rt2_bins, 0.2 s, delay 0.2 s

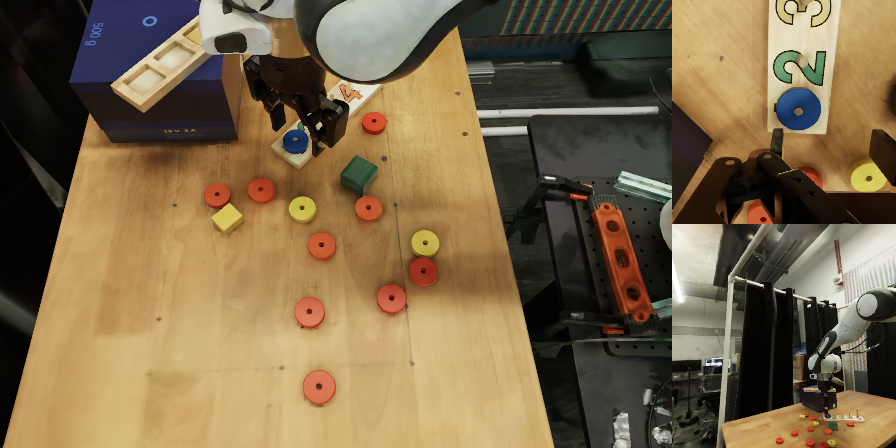R 615 -45 57, 1 1 -100, -83 56 -1, 62. Camera 545 335 554, 2 -45 -89, -100 -6 0

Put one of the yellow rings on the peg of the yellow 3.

0 94 154 128 127 128 134 63
